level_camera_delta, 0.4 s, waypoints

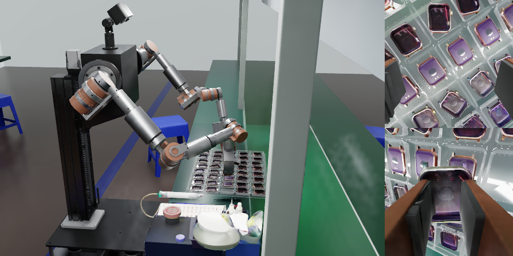R 159 790 1605, 3 92 40, -2 40 -92, 19. L 181 763 1778, 17 93 -31, -64 -13 -75, 66. Camera 874, 0 34 94, 100 0 0

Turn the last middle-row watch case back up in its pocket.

R500488562542508499511 L485485465471569477499
